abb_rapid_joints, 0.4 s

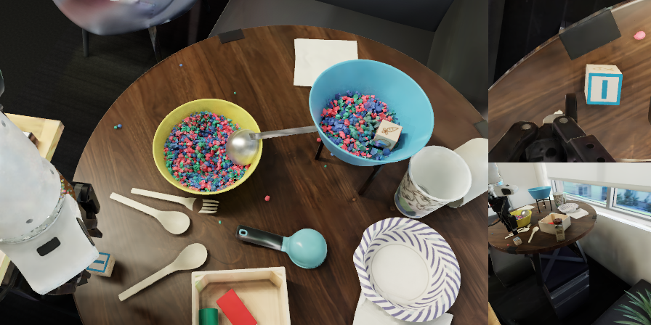R joints -4 -25 5 -159 2 134 -4, 366 3 75, 0 0 -100, -4 100 0, 55. Camera 606 -112 668, -8 44 -89, 98 17 0
MoveAbsJ [-3.8,-25.5,4.5,-158.5,2.0,134.0,-3.9], vmax, fine, tool0;
g_MoveTo 54.8;

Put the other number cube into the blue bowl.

MoveAbsJ [-4.4,-18.2,5.3,-161.3,1.8,144.5,-2.1], vmax, fine, tool0;
g_MoveTo 54.9;
